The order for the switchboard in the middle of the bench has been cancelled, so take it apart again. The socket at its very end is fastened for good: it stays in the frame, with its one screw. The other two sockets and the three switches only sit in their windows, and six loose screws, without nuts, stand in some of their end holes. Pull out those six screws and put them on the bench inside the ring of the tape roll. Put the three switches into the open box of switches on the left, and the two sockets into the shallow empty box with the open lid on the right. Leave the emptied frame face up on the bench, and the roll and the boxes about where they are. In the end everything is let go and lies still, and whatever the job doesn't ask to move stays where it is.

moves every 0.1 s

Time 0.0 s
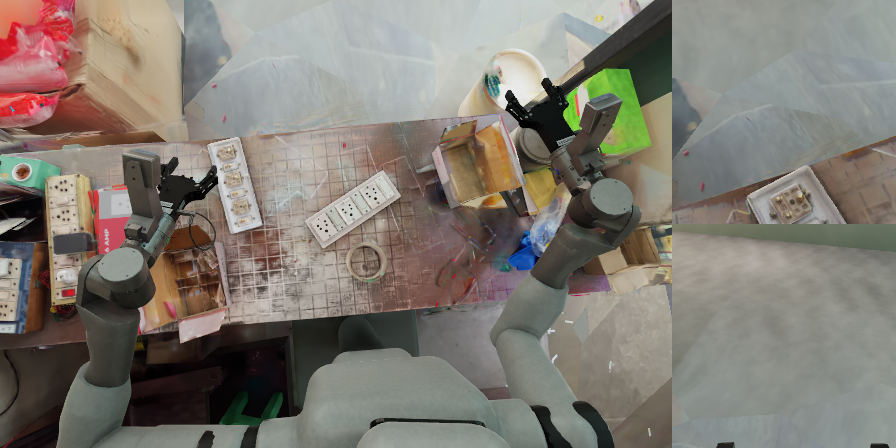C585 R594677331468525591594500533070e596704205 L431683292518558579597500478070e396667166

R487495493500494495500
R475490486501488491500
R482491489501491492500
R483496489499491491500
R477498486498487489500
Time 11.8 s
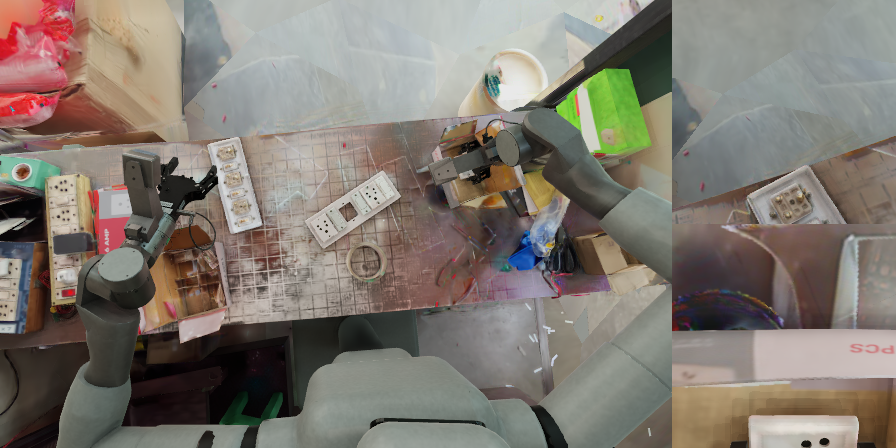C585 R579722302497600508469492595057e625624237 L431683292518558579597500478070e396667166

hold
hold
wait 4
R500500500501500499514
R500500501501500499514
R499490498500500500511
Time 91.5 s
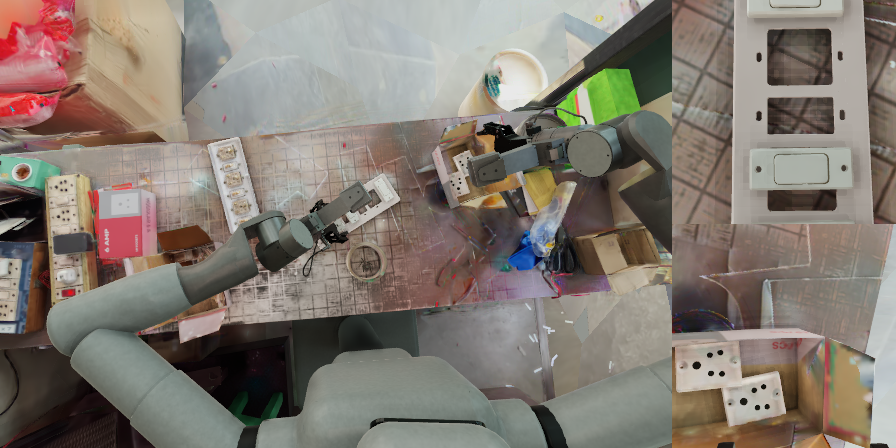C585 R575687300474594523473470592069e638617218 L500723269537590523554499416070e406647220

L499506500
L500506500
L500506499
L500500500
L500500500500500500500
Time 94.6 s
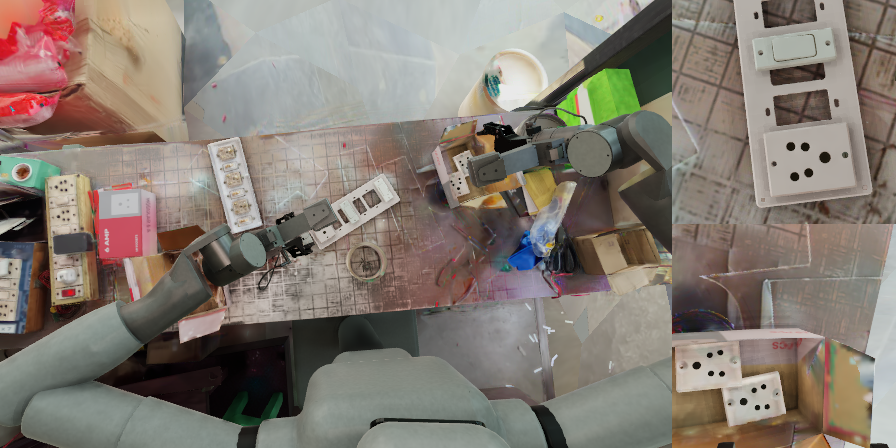C585 R575687300474594523473470592069e638617218 L482711260537591519544501410056e394635200

L478496490501502500490
L473495486501505501490
L468494484500504501490
L480495490
L479495490500502500490
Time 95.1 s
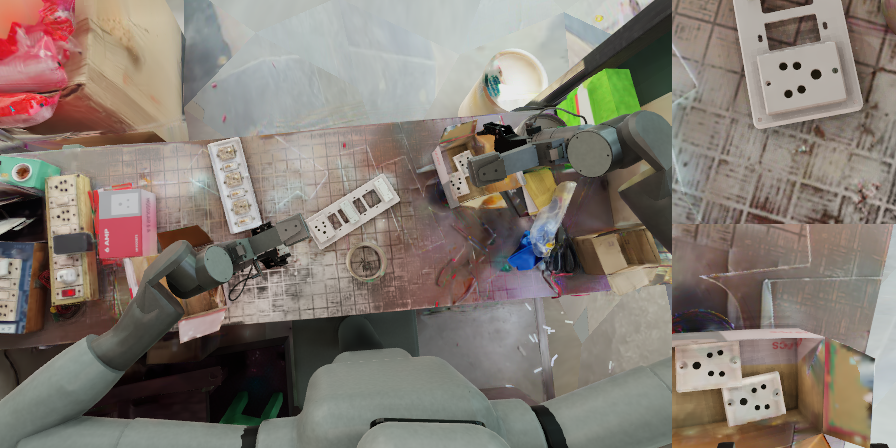C585 R575687300474594523473470592069e638617218 L469709254537591517538502407056e390636183

L473495486500505500490
L468494486501504500490
L479496491
L480496490500503500490
L473494486500505501490
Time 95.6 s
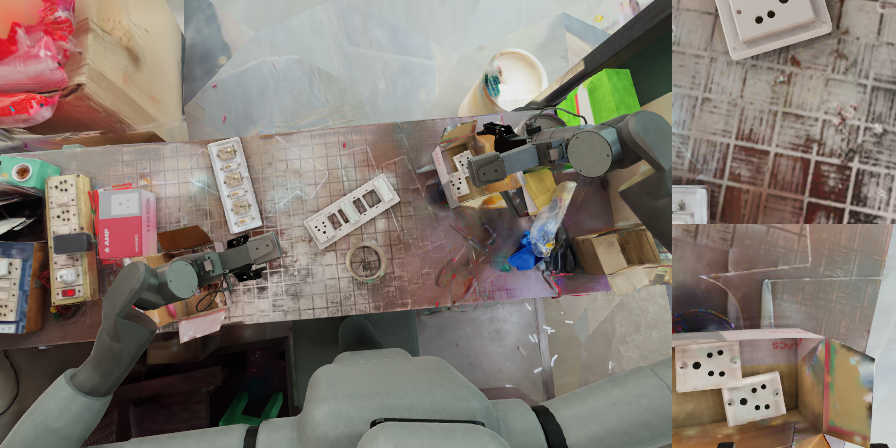C585 R575687300474594523473470592069e638617218 L456707247537592514529503404056e390640168

L467493487501504501490
L479495492
L478496492500502501490
L471496487500504502490
L466496487500504503490e506495477
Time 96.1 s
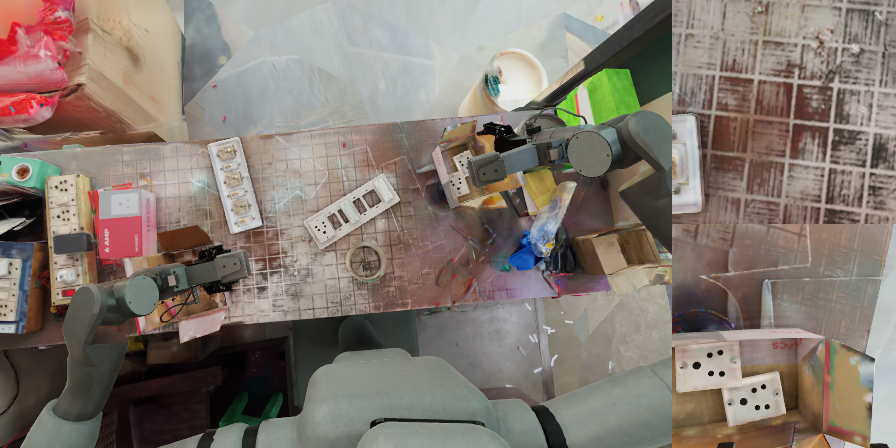C585 R575687300474594523473470592069e638617218 L442704241536593512522504403056e393642155

L478497491e504490486
L476500490497500505490
L469501487495500508490
L465500488495500510490
L478501491497500507490
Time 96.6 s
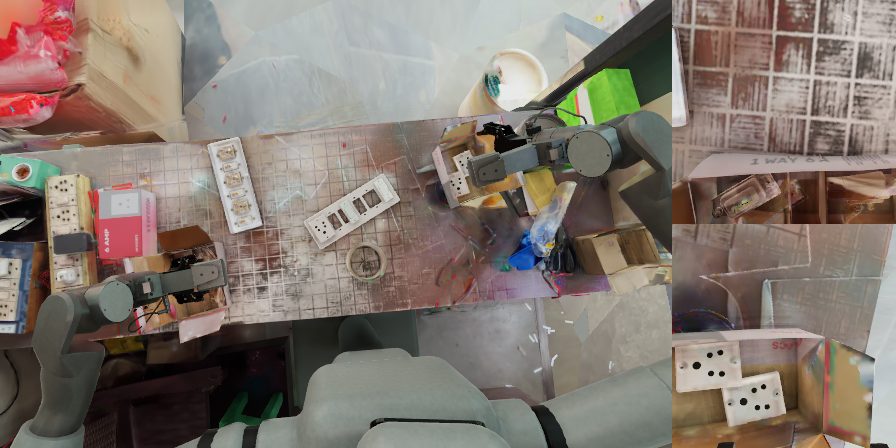C585 R575687300474594523473470592069e638617218 L428703236525596507520501402056e394636151

L482508492497500506490
L480512493497500506490
L481511493497500505490
L488506496498500503490e501487500
L496508498e500486502
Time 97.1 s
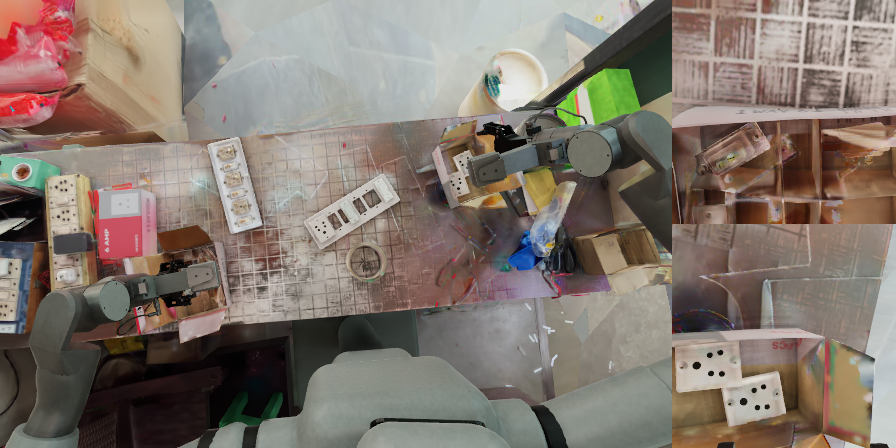C585 R575687300474594523473470592069e638617218 L421707234518598504520500402056e394631151

L498513498499500502490
L499513497
L501510498
L501509498
L501508499e500492504
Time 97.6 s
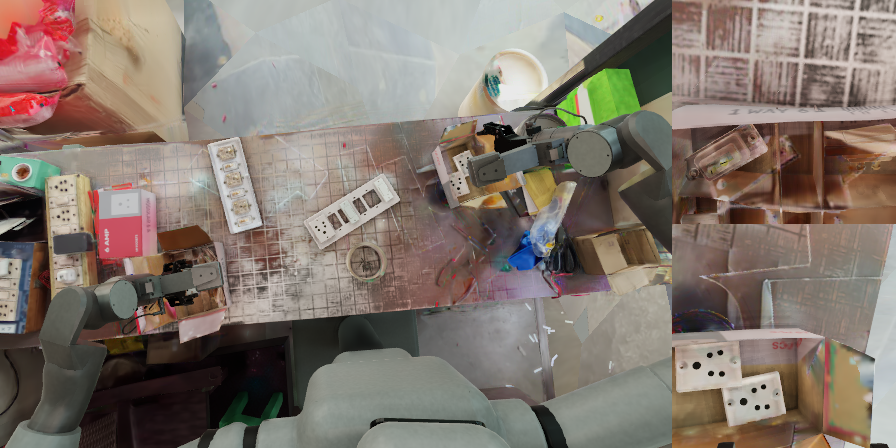C585 R575687300474594523473470592069e638617218 L421712234517599503521500402056e394630152

L501508499e500491505
L499509498499500501490
L499506499
L500502499
hold
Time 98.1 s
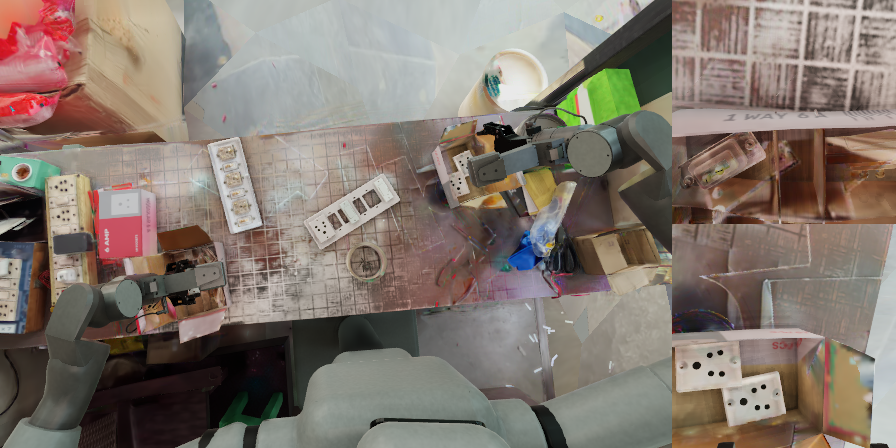C585 R575687300474594523473470592069e638617218 L421715234516599503520500402056e394628153

hold
hold
L500502499500500501514
L500502499500500501514
L500492499500501500511
L500483500
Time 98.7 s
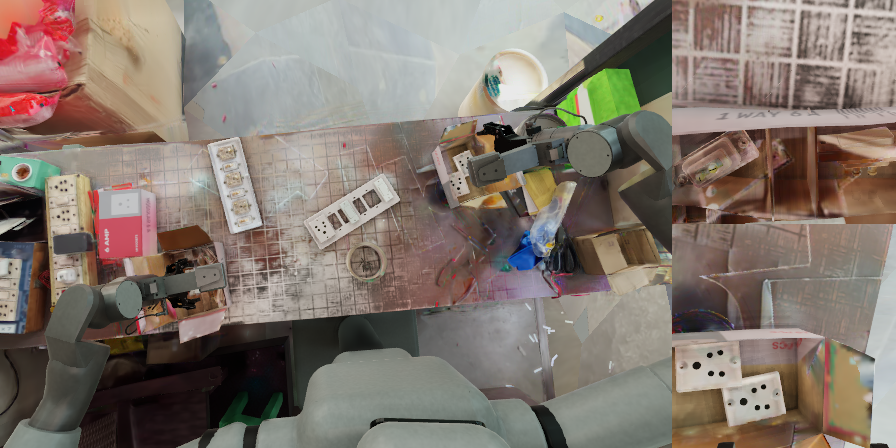C585 R575687300474594523473470592069e638617218 L421713233516599502520499402069e394627153

L510478507502500497500
L521478511503499494500e500493502
L528488515505500492500e499493506
L530500514505500491500
L531504512504501490500
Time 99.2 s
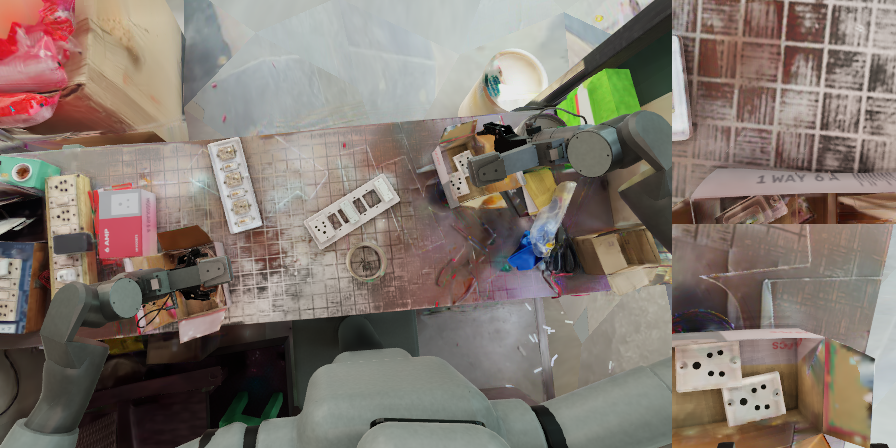C585 R575687300474594523473470592069e638617218 L433707239529595509521503402069e394627155

L531504512503500492500
L533504514502498494500
L534504514502498495500
L534504514501497497500
L534504514500496499500
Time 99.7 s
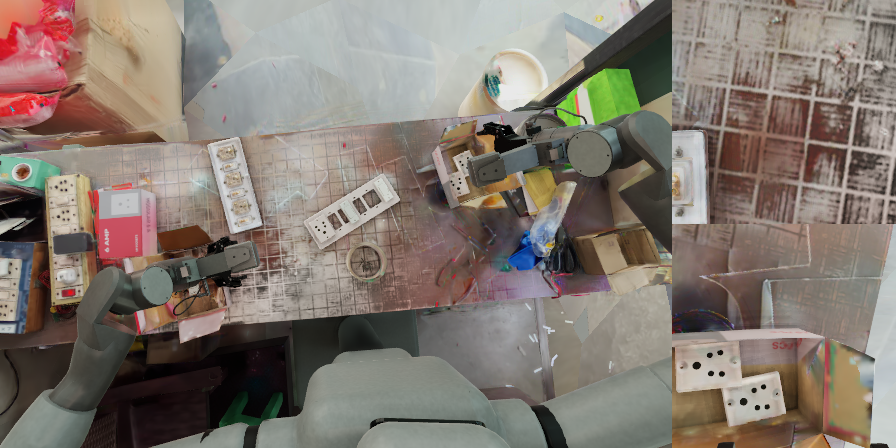C585 R575687300474594523473470592069e638617218 L449709246536592513527503404069e391632163

L535503515500497499500
L535503515500497499500
L535503515501496499500
L535503515501497498500
L535503515500497499500
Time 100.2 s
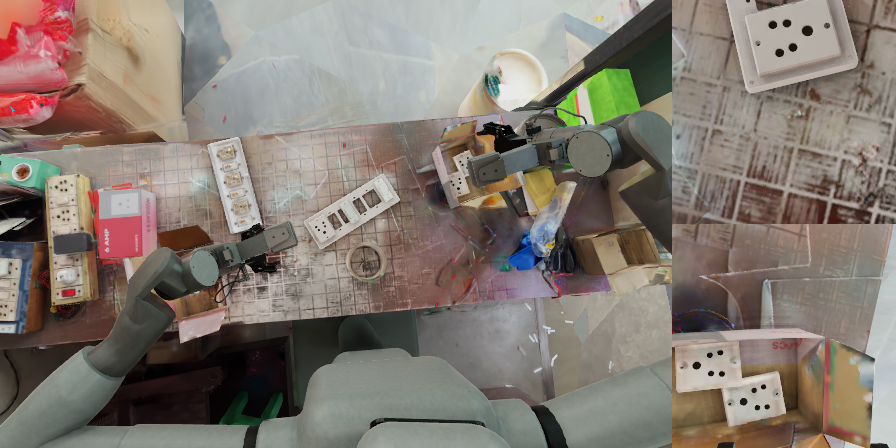C585 R575687300474594523473470592069e638617218 L466712253537592516535502406069e390643180

L534503516500496499500
L534502515500497499500
L533504514500497499500e513531535
L535504515500496498500e516531535
L535504514500496498500
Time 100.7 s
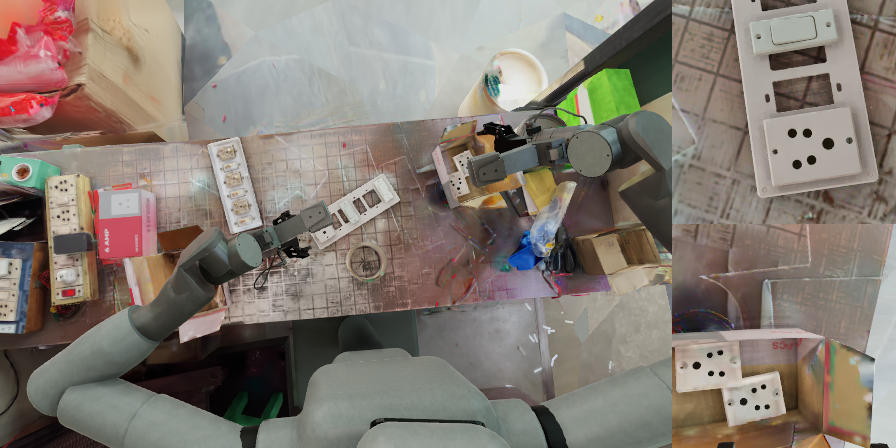C585 R575687300474594523473470592069e638617218 L482714261537591518543501410069e396655198

L534504515500496499500
L531504516500496500500
L528503516501497501500
L518502510e512495523
L515501508500499500500
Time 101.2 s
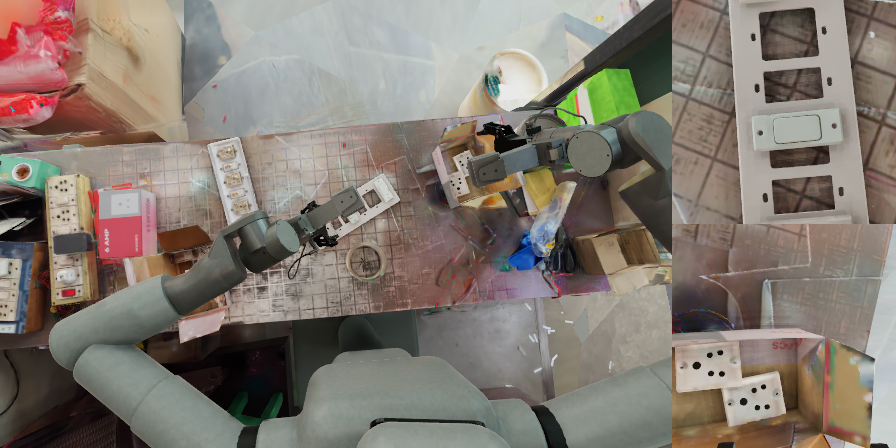C585 R575687300474594523473470592069e638617218 L496716267537591520548500412069e403654214

L515501509
L516502507500498500500
L512502506e508492514
L510501505e505486512
L506500506501499501500
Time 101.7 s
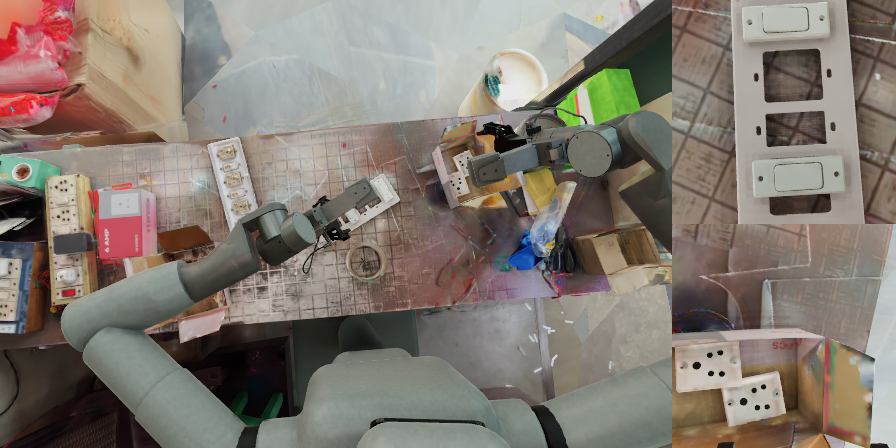C585 R575687300474594523473470592069e638617218 L502717270537591521551499414069e407653220

L506500504
L507501503e504488508
L507501503500499500500e504484509
L504500505
L502500504
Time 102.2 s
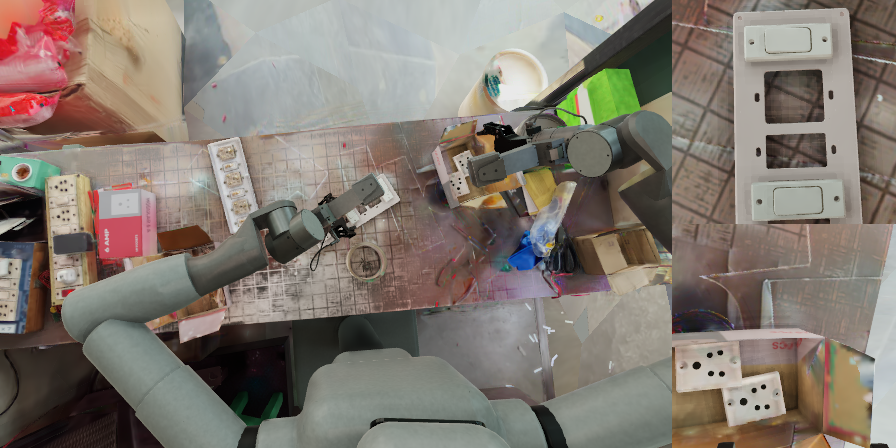C585 R575687300474594523473470592069e638617218 L505717271536591521552499415069e409649224

L501500501
hold
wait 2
L505505503
L509510506501500500500
L508514505
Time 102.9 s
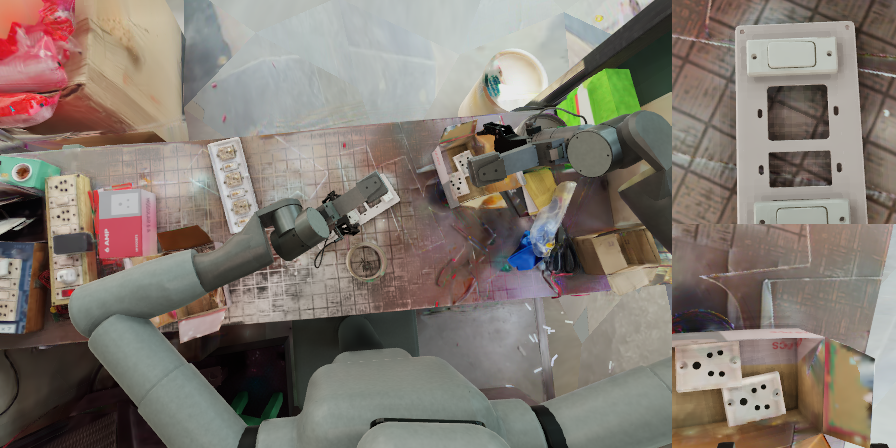C585 R575687300474594523473470592069e638617218 L508719273536590522552500415069e411650226

L506515502e506492508
L503512501e504487507
L499508501
L499505501500499500475
L500502500500499500475
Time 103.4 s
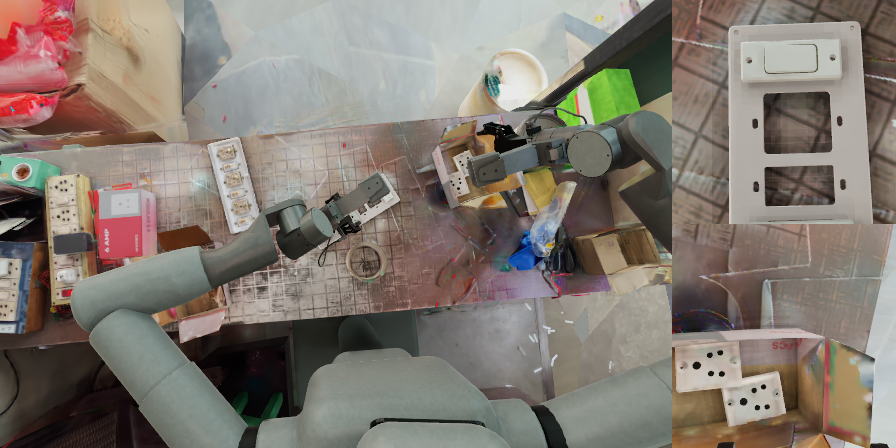C585 R575687300474594523473470592069e638617218 L509724274537590523553500415059e413648228

L499501500500500500484
L500501499500500500489
L499501499500500500489
L499501499500500500489
L500497500
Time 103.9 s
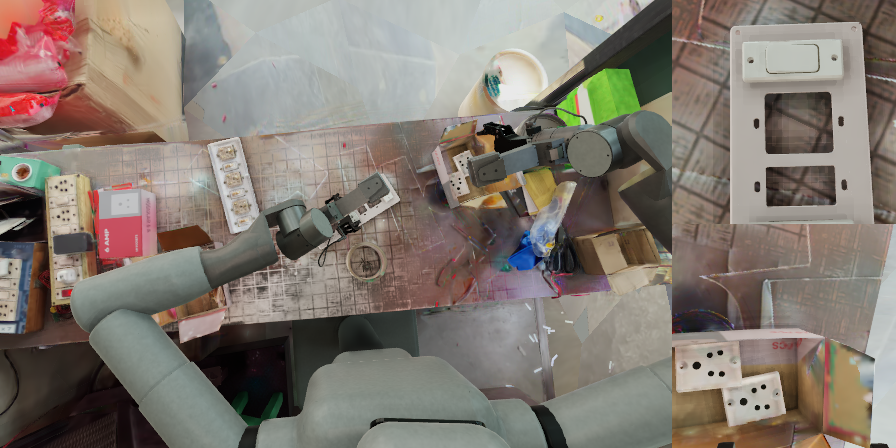C585 R575687300474594523473470592069e638617218 L509724274537590523553500415056e413647228

L500493500e501487503
L501480501e501480504
L502469503
L502478504
L501491504
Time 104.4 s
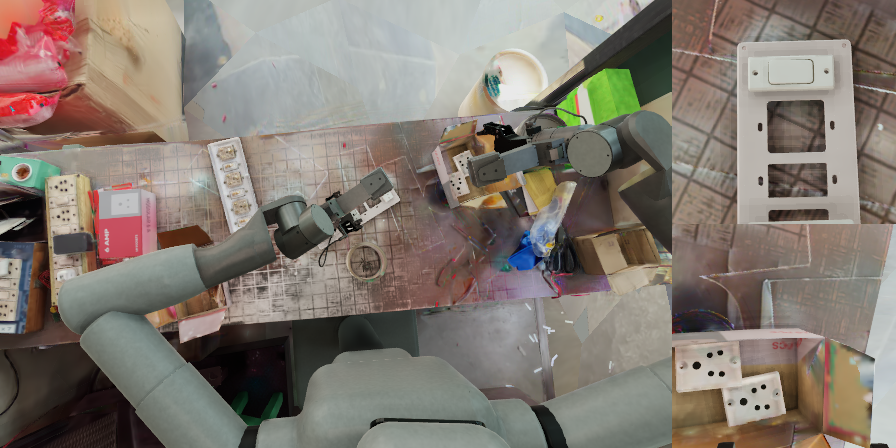C585 R575687300474594523473470592069e638617218 L509716274537590522553499415056e412641228

hold
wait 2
L487497494500502501490
L474495488500504501490
L467494486501504501490
L479496490
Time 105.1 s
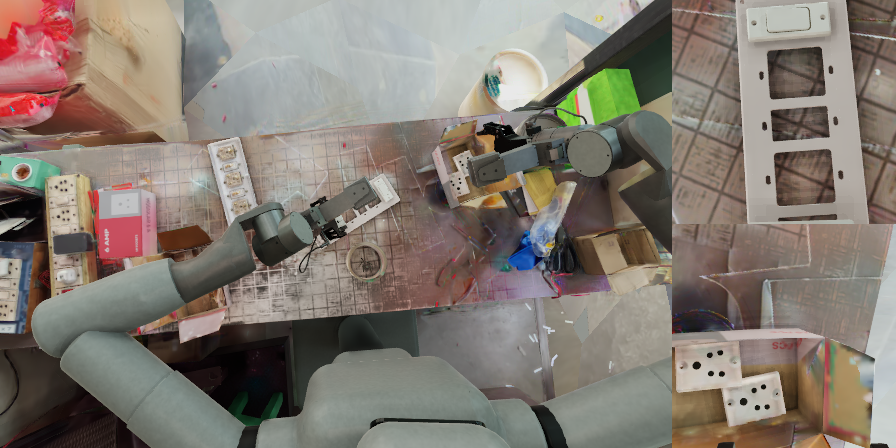C585 R575687300474594523473470592069e638617218 L500714270536591521549501413056e405639220

L479496490500502500490e486484481
L473495486500504500490e482482473
L465493487501504501490
L477495490
L478495491501502501490
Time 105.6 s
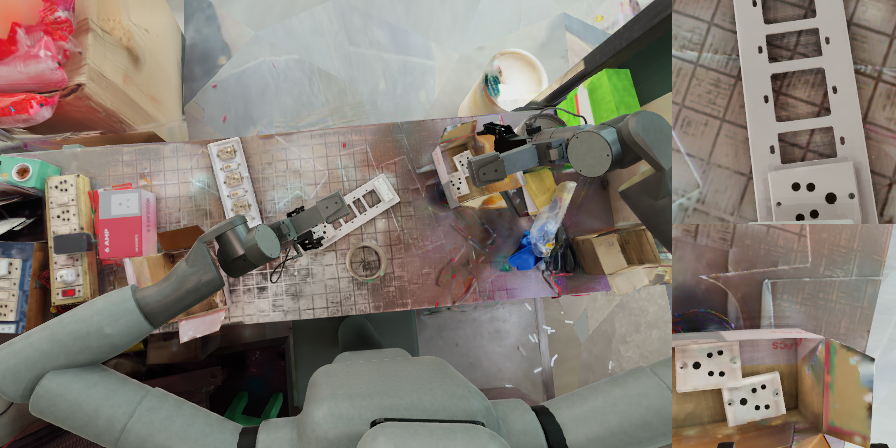C585 R575687300474594523473470592069e638617218 L487712263537591519543501410056e397634207

L473495487501504501490
L468494485500504500490
L478495490
L478495491501502500490
L472495487501504501490
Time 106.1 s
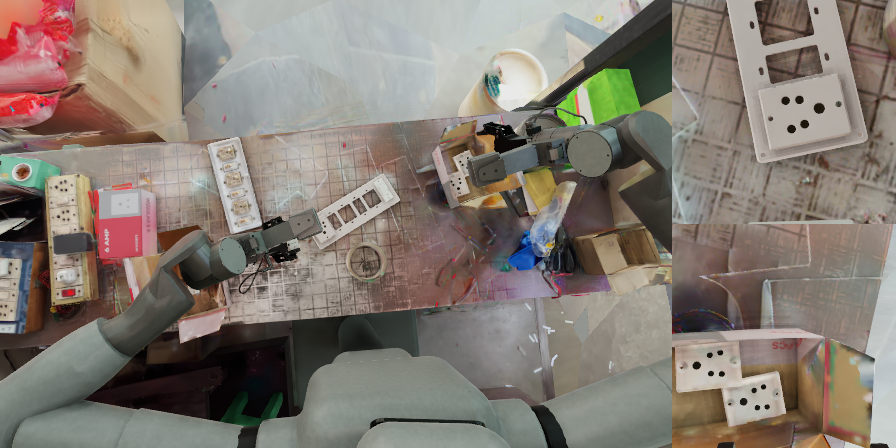C585 R575687300474594523473470592069e638617218 L474710257537591517536503407056e392634191

L468494485500503501490
L479495491
L479495491501502500490
L473494487501504500490
L468494486500503500490
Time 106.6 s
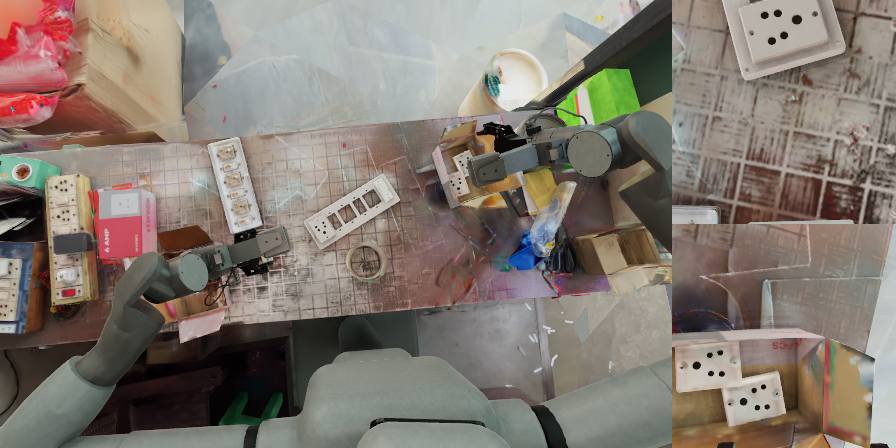C585 R575687300474594523473470592069e638617218 L460707250537592515530503405056e390638173

L479495491
L478495492501502500490
L472494488501504500490
L467493488501503500490
L477495492
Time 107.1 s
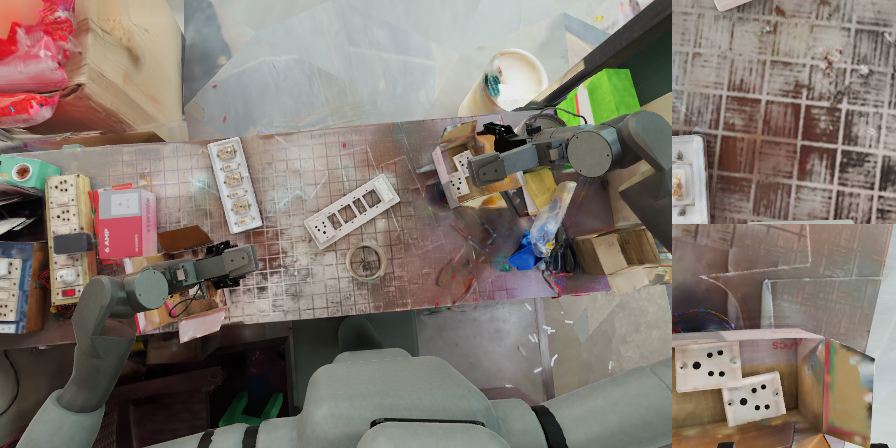C585 R575687300474594523473470592069e638617218 L447705244537592513524504403056e392643159

L477497492500501501490
L471498488499503503490e504494483
L465497487498502503490e505490482
L476499490498501502490
L477505493498499503490
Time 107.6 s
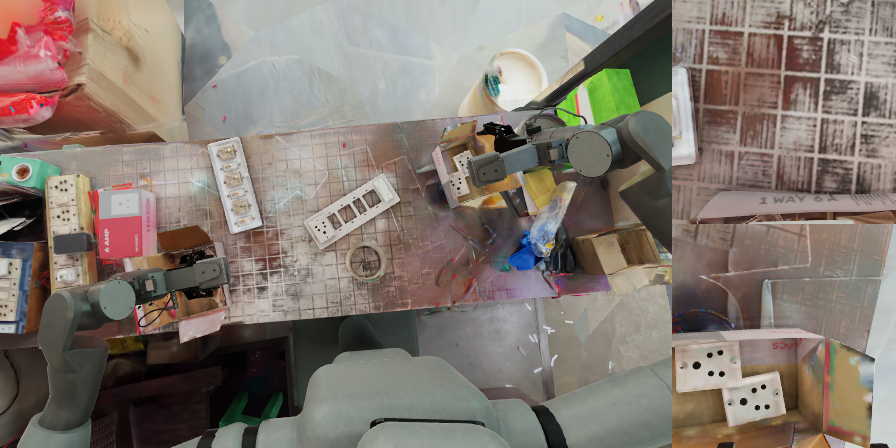C585 R575687300474594523473470592069e638617218 L434704238534594509520503402056e394641152

L476510491497500505490
L477510492497500505490
L484508494497500503490
L492510497
L497512499
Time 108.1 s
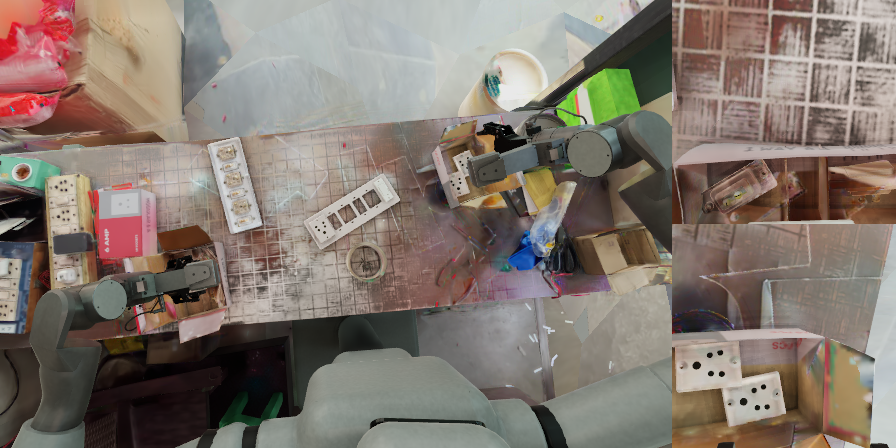C585 R575687300474594523473470592069e638617218 L426709236529596506520500402056e394638150

L500511499499500501490e499489503
L500510499e499487504
L500509498
L500508499
L500507501500500501490
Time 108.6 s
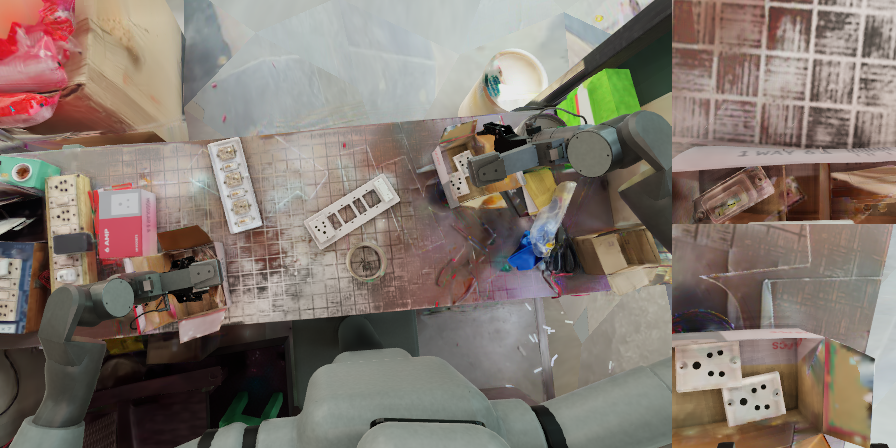C585 R575687300474594523473470592069e638617218 L425713236528596505521500402056e394635152

L500508500
L501505499
L501503499e500493502
Le500493502
hold
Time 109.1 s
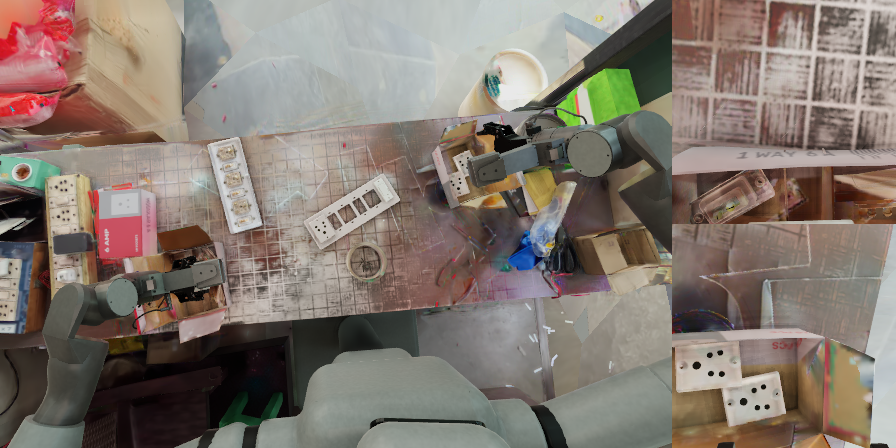C585 R575687300474594523473470592069e638617218 L425715236527596506521500402056e393633152

hold
hold
L501500500500501500514
L501500500500501500514
L501491500500500500511
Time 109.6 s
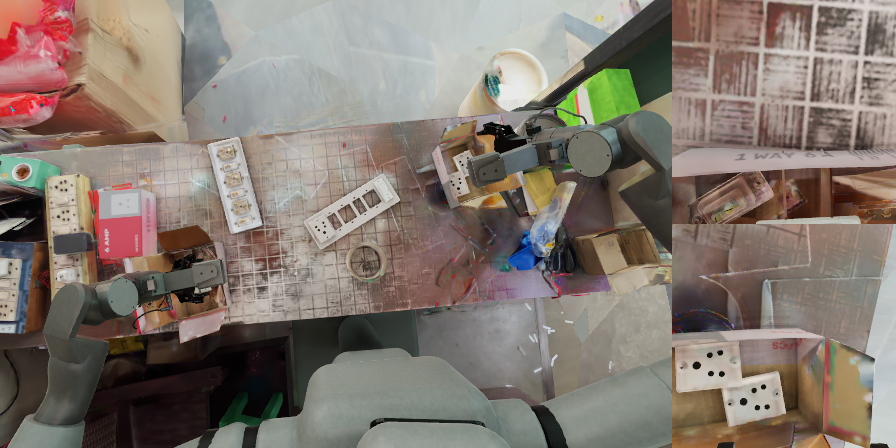C585 R575687300474594523473470592069e638617218 L426715235527596505520499402067e393633153

L500482500
L512479507503500498500
L525481513505500495500e499493503
L521487511504500496500e499492505
L521498509502500497500
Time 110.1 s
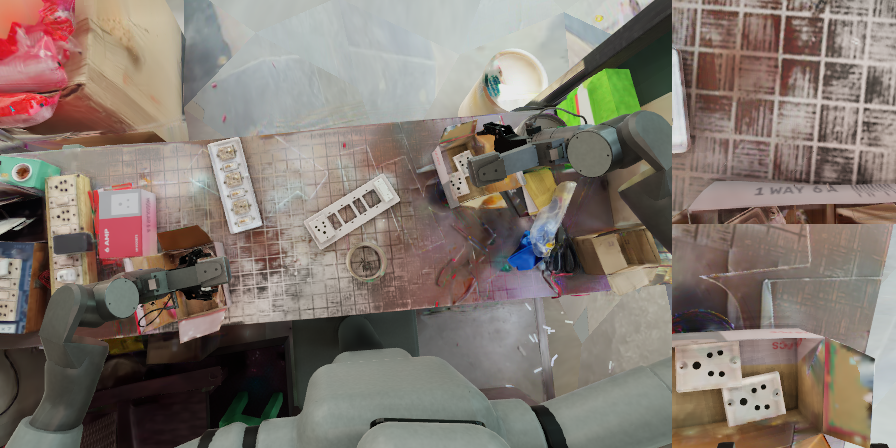C585 R575687300474594523473470592069e638617218 L434707239532594509521502402069e393632154

L529502514503500496500
L534503515503500495500
L522502509502500497500
L521502509501499499500
L528503514500497499500
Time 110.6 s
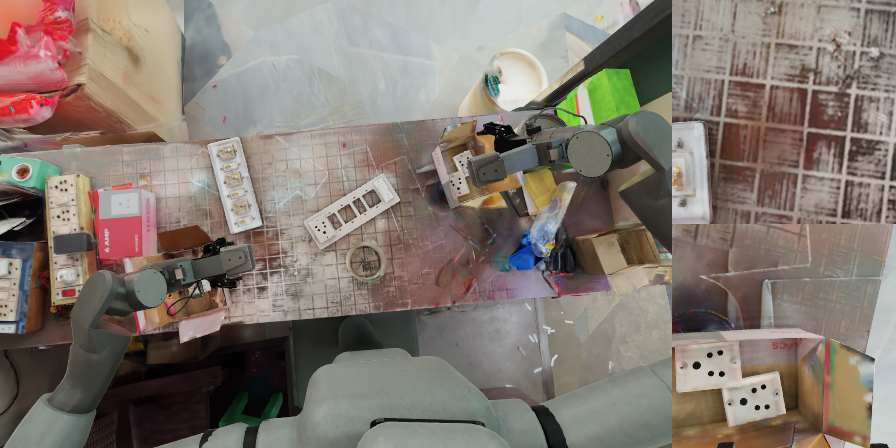C585 R575687300474594523473470592069e638617218 L447709245536592513524504403069e391634161

L535503515500497498500
L522501510
L522502510500499500500
L528503515500497500500
L535502516500498499500
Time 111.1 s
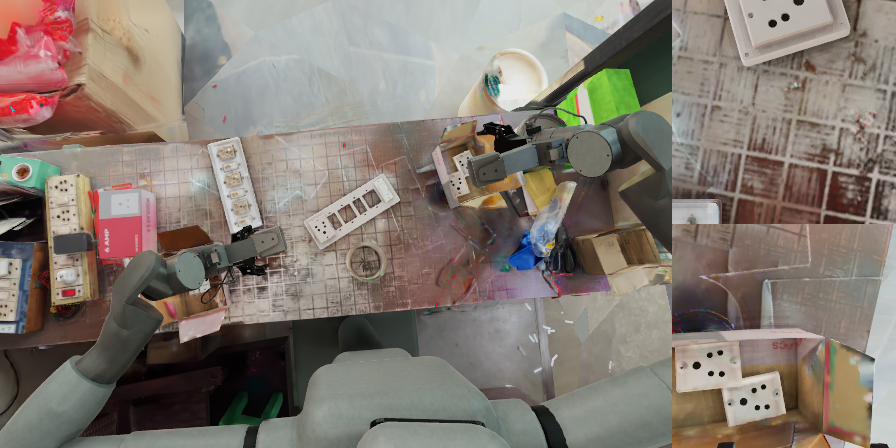C585 R575687300474594523473470592069e638617218 L461711252537592514530503405069e390639175

L522501510
L522501511501499499500
L527502516500496499500
L533503516500497499500
L522501511e506516524
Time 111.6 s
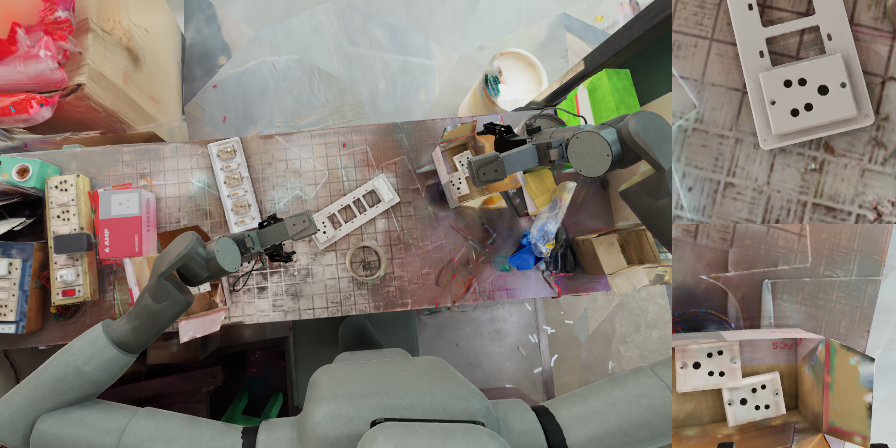C585 R575687300474594523473470592069e638617218 L474712258537592516534503406069e392645191

L522502510500499499500e508518524
L528503514499497499500
L534503516500497499500
L523501511
L523502510500498499500
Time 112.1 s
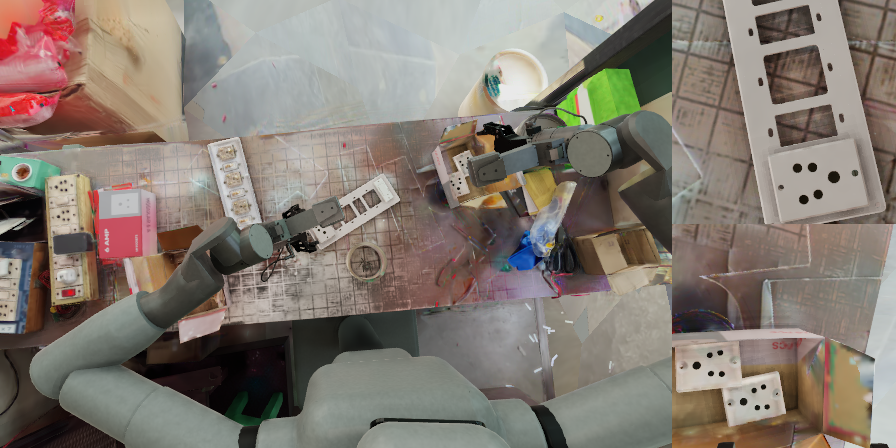C585 R575687300474594523473470592069e638617218 L486714264537591518538503408069e398653204

L527503516500496499500
L534503517500497498500
L520501512
L520501512500499500500e514494523
L527503516500497500500e520496528
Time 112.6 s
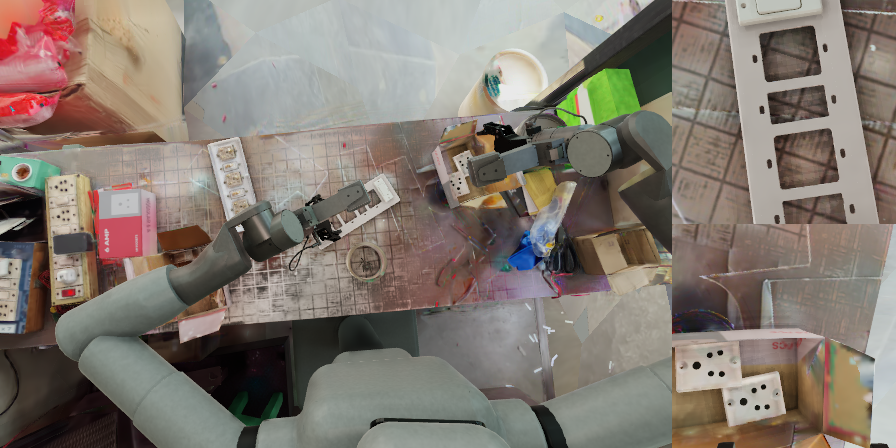C585 R575687300474594523473470592069e638617218 L499715271537591519543501410069e405654217

L532503519501497500500
L521501512
L521502511499498499500e517497518
L527503515500496499500e523497522
L530502517501497500500
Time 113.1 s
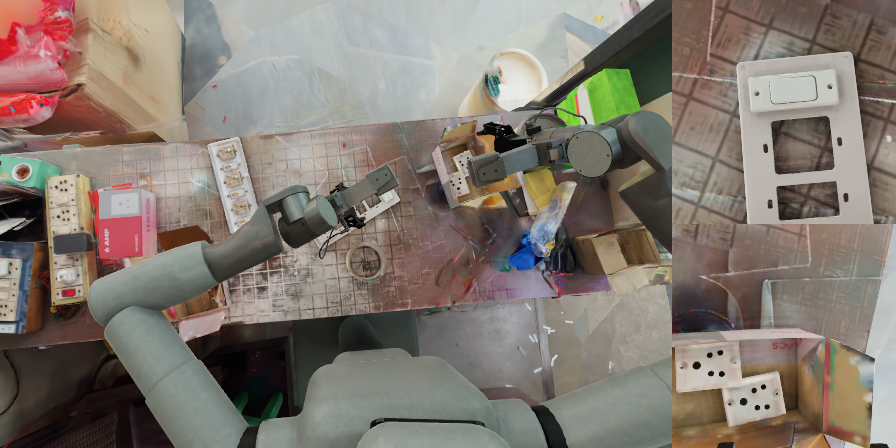C585 R575687300474594523473470592069e638617218 L513717278537591521548501412069e416654229

L521501511
L517501510500498499500
L516501510500497499500e514488513
L517501508e514482514
L510500510501499501500
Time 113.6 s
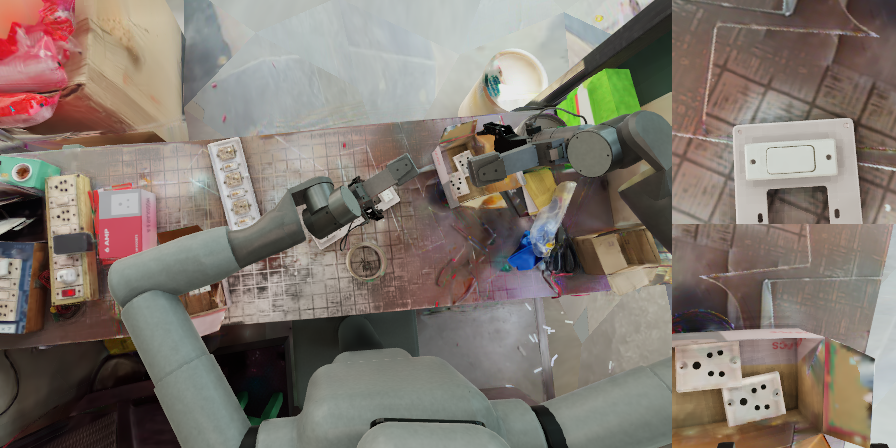C585 R575687300474594523473470592069e638617218 L522718282537590521550500413069e424651236

L509500508
L508500505
L507500505500498500500e507481507
L507500505e507476508
L504499508
